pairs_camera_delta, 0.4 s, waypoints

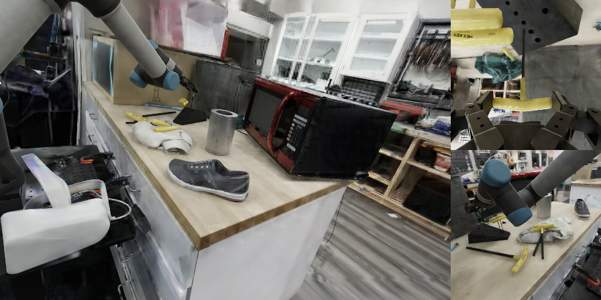R -169 -312 1129, 58 44 68, -55 -40 73, 76. Camera 325, 19 -91 -37

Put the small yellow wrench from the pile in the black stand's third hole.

position x=-1 y=+6 z=+3 rotation rx=-0.3 ry=+0.1 rz=+0.4 grip=-40
